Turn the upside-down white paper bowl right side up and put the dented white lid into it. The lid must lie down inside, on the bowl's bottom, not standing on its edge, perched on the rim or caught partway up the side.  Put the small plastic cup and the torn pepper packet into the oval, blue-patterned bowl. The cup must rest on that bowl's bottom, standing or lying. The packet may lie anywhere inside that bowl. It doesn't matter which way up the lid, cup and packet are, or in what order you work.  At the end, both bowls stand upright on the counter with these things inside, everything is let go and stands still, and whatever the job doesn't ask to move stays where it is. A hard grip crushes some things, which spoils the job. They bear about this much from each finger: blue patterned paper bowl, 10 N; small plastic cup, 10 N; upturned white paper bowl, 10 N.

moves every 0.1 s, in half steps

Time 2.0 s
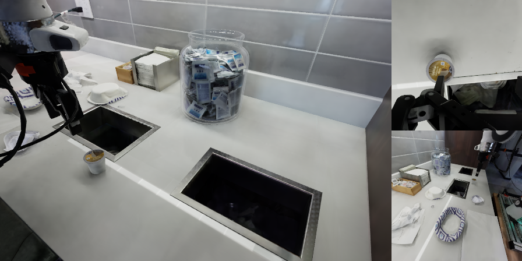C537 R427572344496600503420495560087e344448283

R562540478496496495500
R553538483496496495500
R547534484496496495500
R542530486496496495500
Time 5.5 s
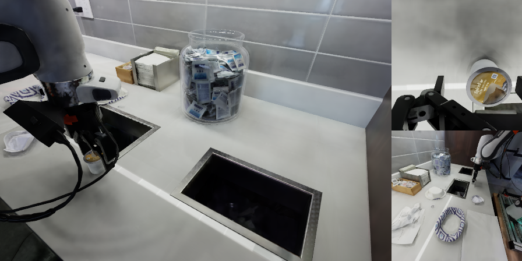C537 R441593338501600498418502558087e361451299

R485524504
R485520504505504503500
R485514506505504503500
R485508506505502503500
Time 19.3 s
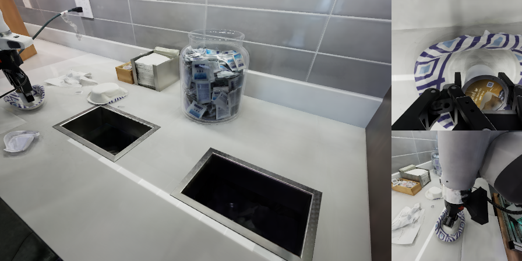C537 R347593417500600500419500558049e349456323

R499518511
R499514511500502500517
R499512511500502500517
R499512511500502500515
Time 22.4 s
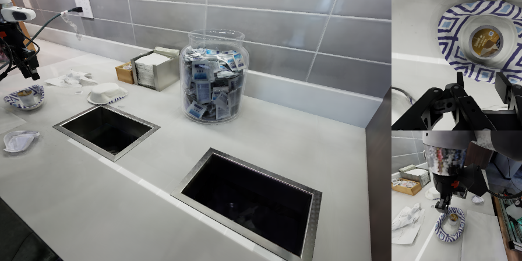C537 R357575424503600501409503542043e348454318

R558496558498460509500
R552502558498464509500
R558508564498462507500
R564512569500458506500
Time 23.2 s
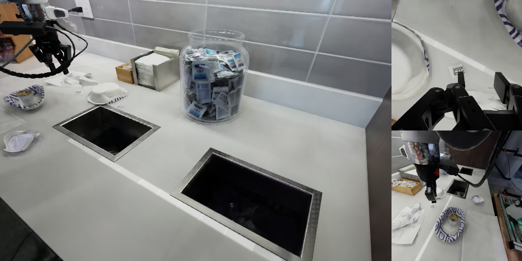C537 R374576437501600500400501507042e357460330

R539524547501472502500
R526530538501476502500
R514532527501478502500
R509532523501478504500
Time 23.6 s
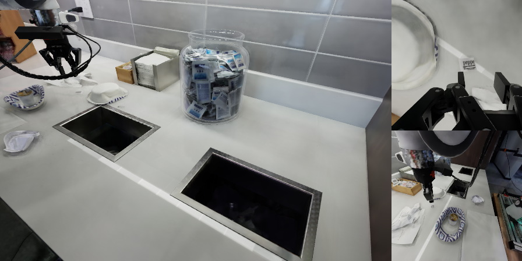C537 R378580441501600499400501496042e360464334

R508530521501480504500
R510526522503482503500
R510524522505484503500
R509524523505486503500
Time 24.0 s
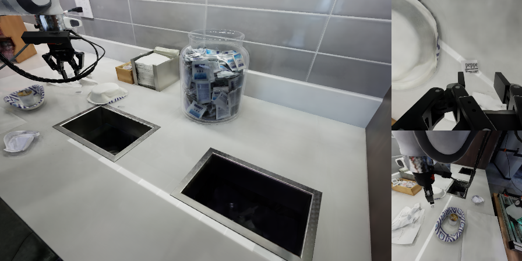C537 R379584441501600498401500489042e361466336

R507522523505486503500
R507522523505488503500
R505516524507490502500
R504510522507492502500
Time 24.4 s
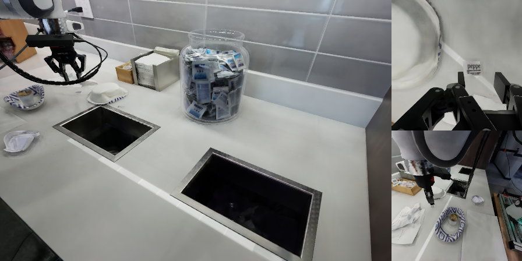C537 R380587442501600497401500485042e362467338

R504506520507494502500
R504504520507496502500
R504504520507496502500
R503504518507496502500
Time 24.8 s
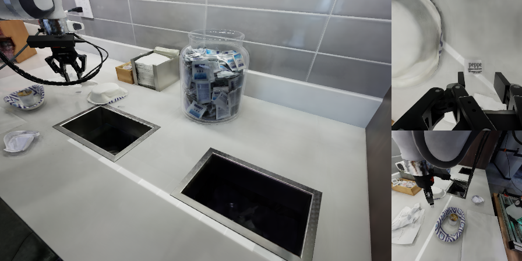C537 R380587443501600499401500484042e362468338

R502504514505496503500
R499504511
R498502507
R497500503
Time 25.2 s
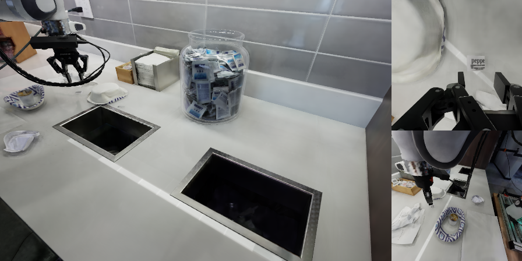C537 R380587444500600500402500482042e363468338

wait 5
R499504496
R500510494
R500512492
R499518490
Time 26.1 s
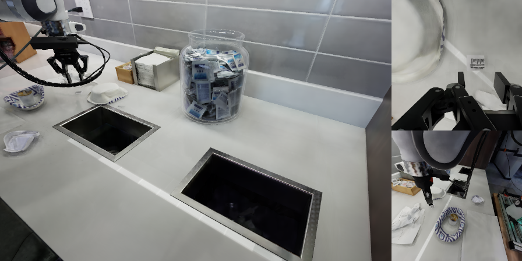C537 R380588444500600500402500482042e364469339

R499520490
R499520488
R500520485
R499522484
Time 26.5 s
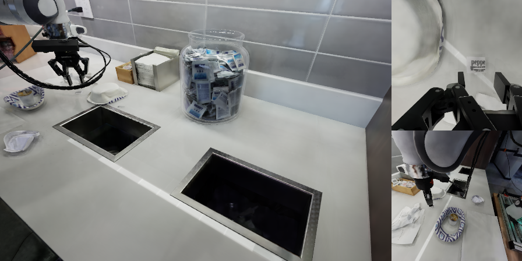C537 R380590444499600500402499482042e364469339

R501520483
R501520483
R501520483
R502518485
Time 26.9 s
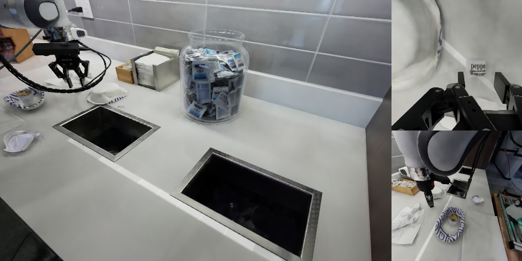C537 R380592443498600500402499482042e365470340

R502520485
R504522486
R504522486
R505520488
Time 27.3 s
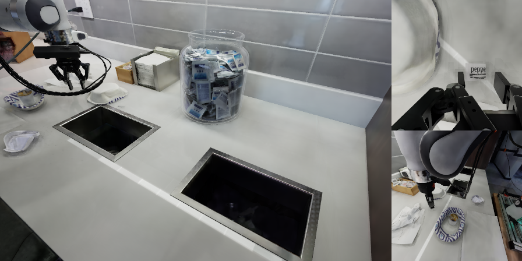C537 R380595443498600501402498482042e365470340

R505520488
R505518488
R505518488
R505518488
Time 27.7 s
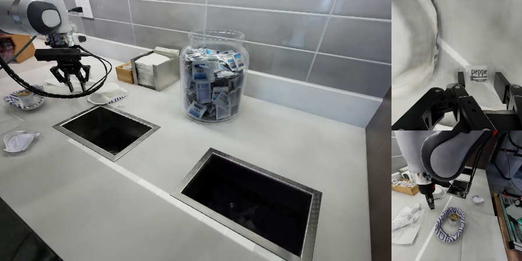C537 R380597443498600501402498483042e365471341

R505518488
R505520488
R505520488
R500500500500500500500
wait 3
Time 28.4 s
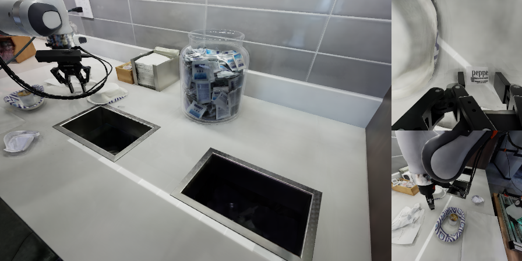C537 R380598443498600501402498482042e366472341

R500498500500500500475
R500498500500500500475
R500498500500500500477
R499500498500500500487
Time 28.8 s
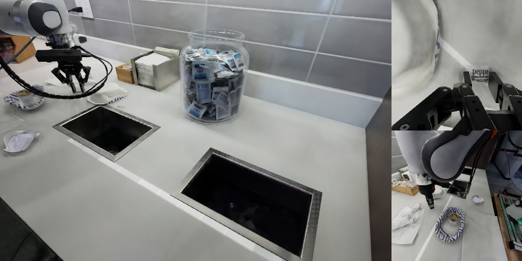C537 R380597443498600501402498482028e366472341

R499500496500500500489
R499500496500500500489
R499500496500500500489
hold
R499488498
R499476496
R497454497500492500490
R494432495499484498490
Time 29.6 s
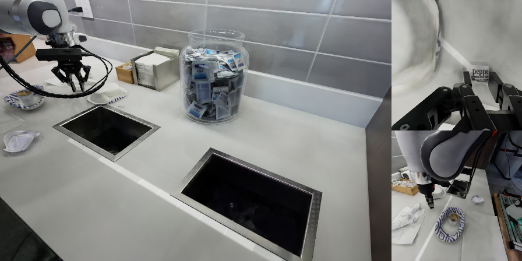C537 R380595444497600502402498480028e365471340

R482408487498476499490
R467392478498470499490
R436392466498464499490
R413400452498460499490
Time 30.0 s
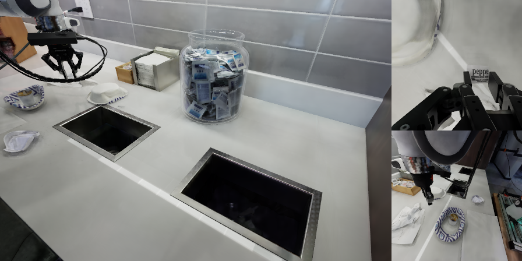C537 R374582444498600502406498465028e361466336

R403430438495460497490
R403456430495464497490
R412476432495468497490
R416488433497470497490
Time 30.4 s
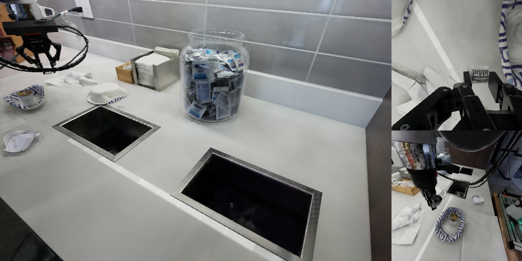C537 R359576438497600501414498448028e356460329

R420494438497470497490
R425496442499472496490
R446494455501478498490
R456498463503482497490
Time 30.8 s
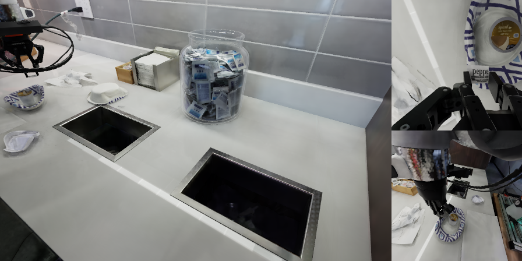C537 R348576432498600499422497437028e352458326

R466502468503484497490
R471504471503486497490
R472504475501488498490
R477502478501490498490
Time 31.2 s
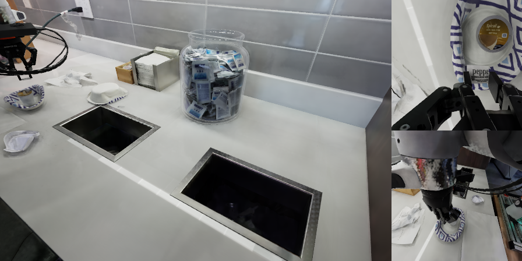C537 R343578429498600499427498432028e350457325

R480500481503492497490
R482498482503492497490
R484498482503492497490
R484496482503492497490
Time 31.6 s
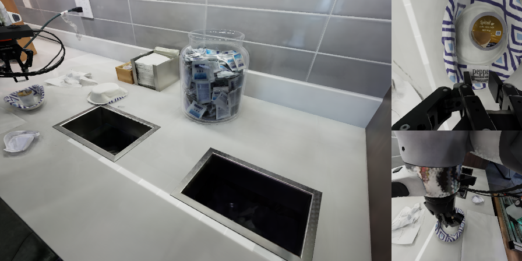C537 R340579428498600499429498429028e350457324

R487496483503494497490
R492494486503496497490
R497492488
R499492490
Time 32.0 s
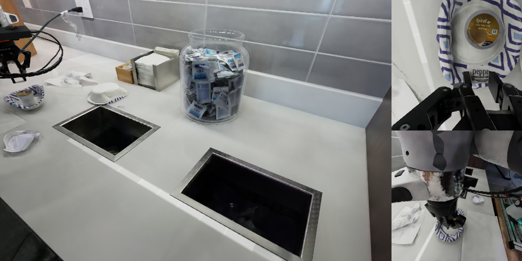C537 R339579427498600499431498428028e349456324

R502492491
R502492491
R502494493
R503496495
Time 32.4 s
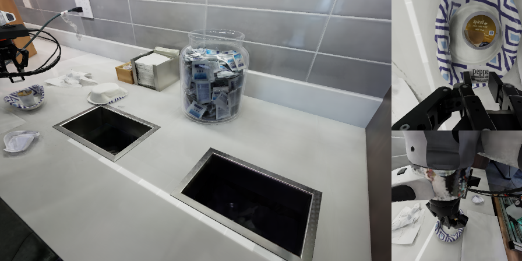C537 R339578426499600500431499427028e348455322

R504498499
hold
hold
R501502502
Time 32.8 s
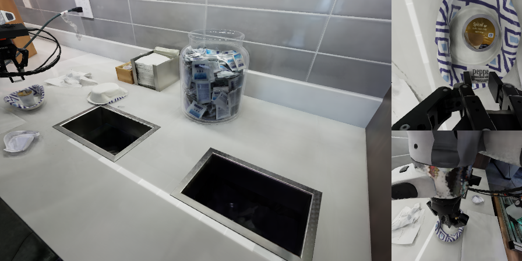C537 R339578426499600500431500428028e348455322

R499502502
R499502502
R499502502
R499502502
R499502502
R499502502
R499502502
R499502502
R499502502
R499502502
R499502502
R501502502
R501502504
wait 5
R504510501
R508522498
R510538497
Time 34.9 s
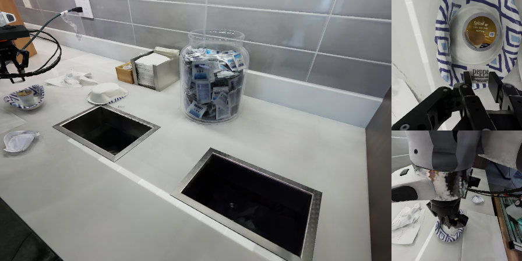C537 R339579426499600500431500427028e349456323

R511548495
R510548493
R507544490
R505536490
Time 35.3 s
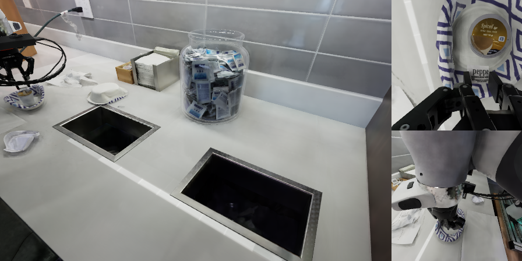C537 R340586427498600500432499427028e351458326

R503530489
R503524489
R503518489
R503518489
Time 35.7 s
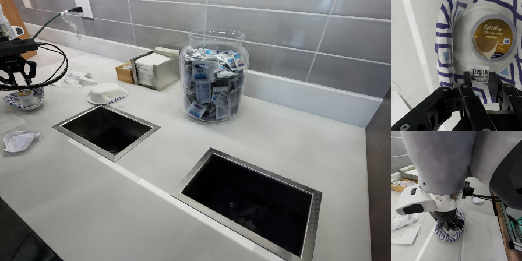C537 R340589427498600500432499427028e352459328

R503520489
R501520489
R501516489
R501510489
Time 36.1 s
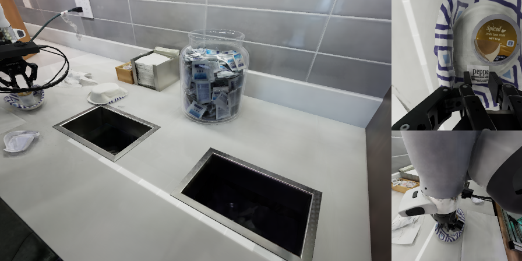C537 R340591427498600500432499427028e352459329

R501506489499502496514
R501504489499502496510
R501502489499502498510
R500500492
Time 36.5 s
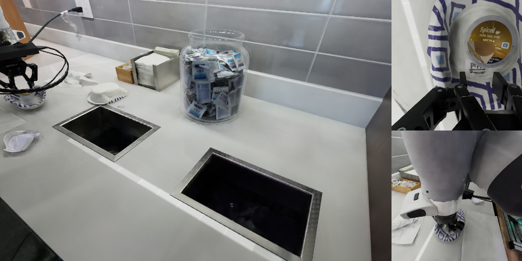C537 R340592426499600500431499427038e352460329

R502498493
R503496495
R501494498
R501494498
R501494498
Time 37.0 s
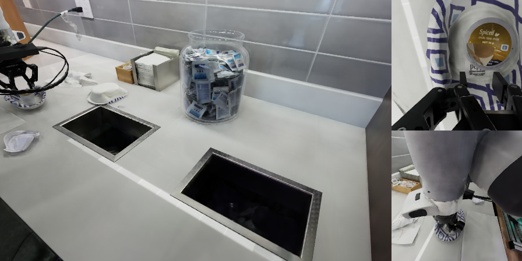C537 R341592426499600500431499428037e352459329

R499496498
hold
hold
hold
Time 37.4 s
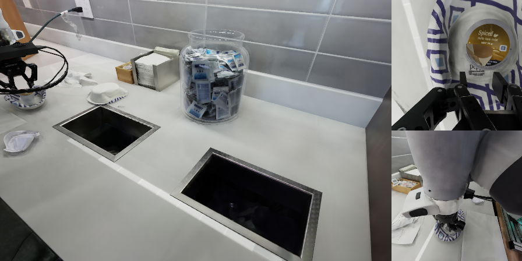C537 R341592426499600500431500428037e351459328

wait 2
R500486500
R500472500
R500446500
R499424496
R514414498502516501500
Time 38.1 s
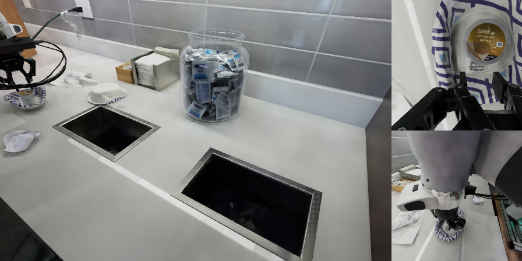C537 R341586426500600502429501429037e350457325

R530412502506530505500
R556430507508542506540
R576450505510548505540
R590472503510552505540
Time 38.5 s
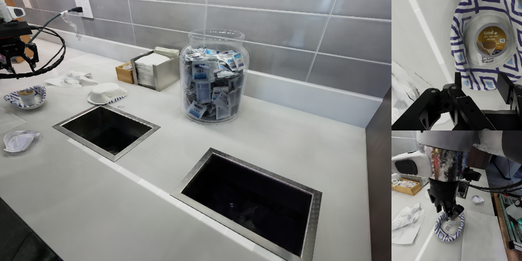C537 R349575428499600507417504445053e348454319

R591486505510554505538
R590494509512554507530
R589498512512554507521
R589500514514554506512
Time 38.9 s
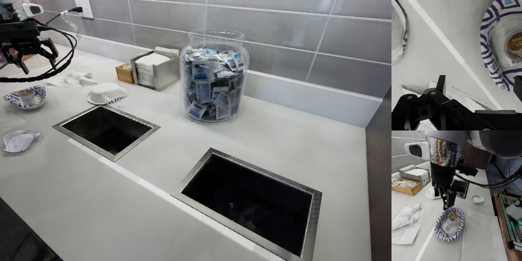C537 R364573430501599514405505470086e350453317

R589500514514554506500
R589502514514554506500
R589502514515554508500
R590504516515554508500
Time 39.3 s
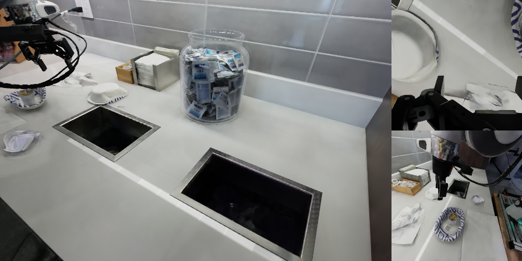C537 R378572431504598521400505498087e352453316

R590508516515554508500
R590512518515554508500
R589516520513554509500
R563518517508538506500
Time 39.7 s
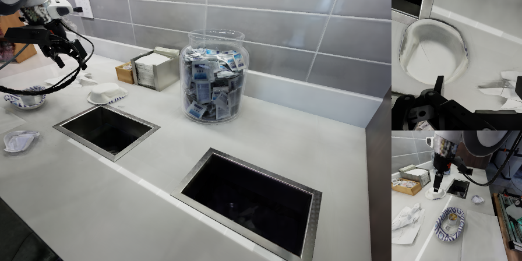C537 R392571432508596527403501525087e354454317

R559520518508534506500
R556520521507530504500
R559518523507530504500
R548518522505522503500
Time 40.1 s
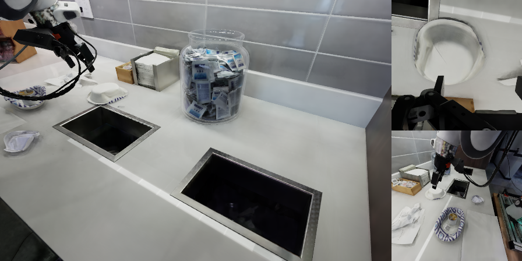C537 R399572433511595530409497541087e356455318

R543522521502518501500
R538524522502516501500
R535526521502516501500
R533526522502514499500
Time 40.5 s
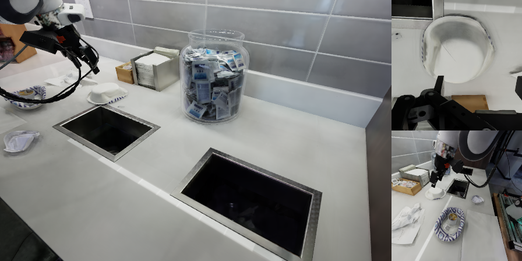C537 R403573433513594531413495549087e358455319

R531526522500512500500
R529524521500510500500
R528524523501510502500
R525522522502510499500
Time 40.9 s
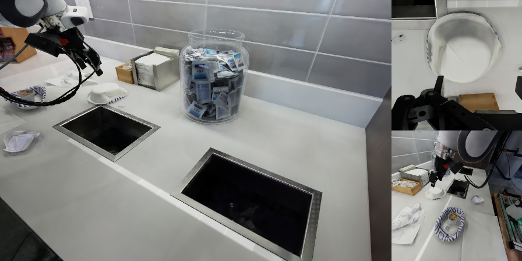C537 R406574433514594532417494555087e359456320

R521520521
R514520519
R509518518
R509516518
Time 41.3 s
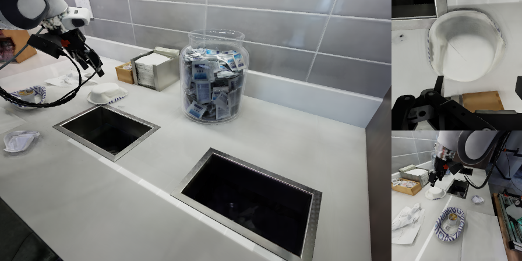C537 R407575434515593532418494557087e359457321

R509516516
R511516516
R509514516
R508512512
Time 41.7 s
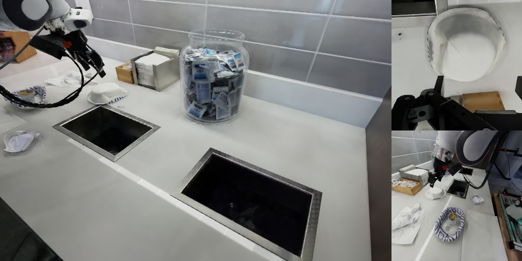C537 R408576435516593532418495557087e360457322

R504506507
hold
hold
R499496496
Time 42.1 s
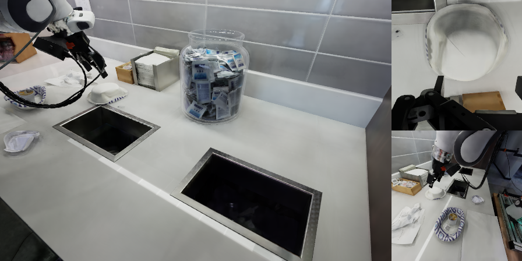C537 R409577437516594532418495557087e361458324

R498496494
R498496494
R498496494
R498496494
R498496494
R498496494
R498496494
R498498494
R498498494
R496500495
R497500497
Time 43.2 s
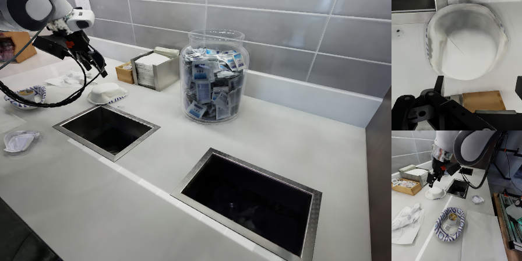C537 R409576436516594532418495557087e361458323

R497502497
R497502497
R497502497
R502514499504500499500
R507524504509500495500
R515540510518500489500
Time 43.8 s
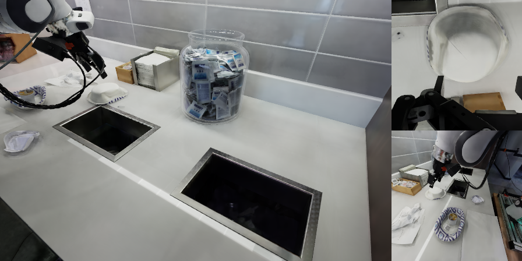C537 R409578436517593533418495557087e361458324

R521552515523500485500
R515550516519500488500
R510552520517500493500
R509544523515500494500
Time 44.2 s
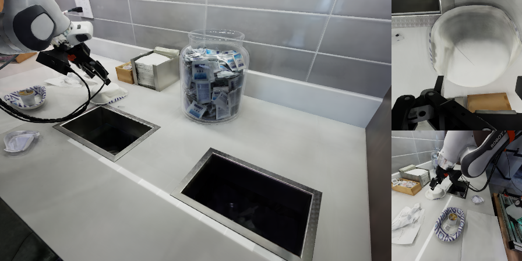C537 R411584436522589540418495557087e362460327

R511536524513500494500
R508528521509498495500
R506526519507498496500
R507524519506498498500
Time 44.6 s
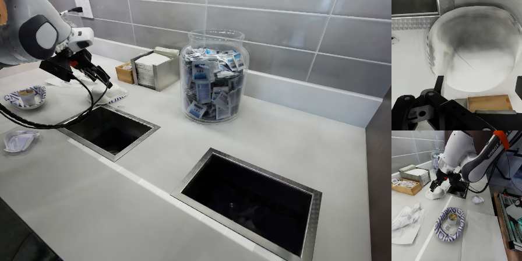C537 R411587437524587542418495557087e362462330

R507526519
R507524519
R510524520
R510524522
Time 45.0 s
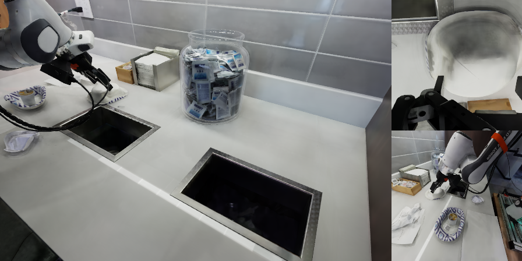C537 R411589437523588542418495556087e363463331

R510520522
R511516524
R511512524
R511508524
